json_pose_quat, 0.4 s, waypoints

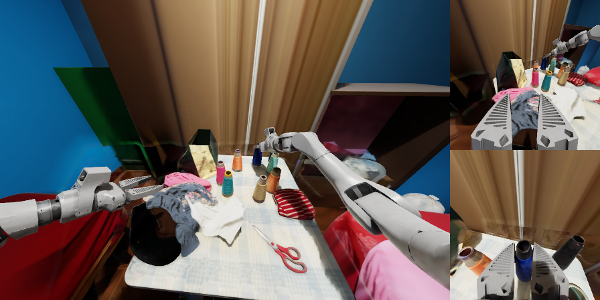R 791 -221 182, 80 13 -58, 17 -99 0, 48. L 403 313 259, 73 -50 -46, -57 -82 0, 76. Base. Camera 45 26 658, 83 -1 -56, -2 -100 0
{"right": {"position": [0.791, -0.221, 0.182], "rotation": [0.038, -0.886, -0.073, -0.455], "gripper": 0.048}, "left": {"position": [0.403, 0.313, 0.259], "rotation": [0.154, 0.815, -0.254, 0.498], "gripper": 0.076}, "base": [0.000, 0.000, 0.000]}

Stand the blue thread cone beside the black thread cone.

{"right": {"position": [0.833, -0.177, 0.185], "rotation": [0.038, -0.888, -0.070, -0.452], "gripper": 0.041}, "left": {"rotation": [0.154, 0.815, -0.253, 0.497], "gripper": 0.077}, "base": [0.000, 0.000, -0.001]}
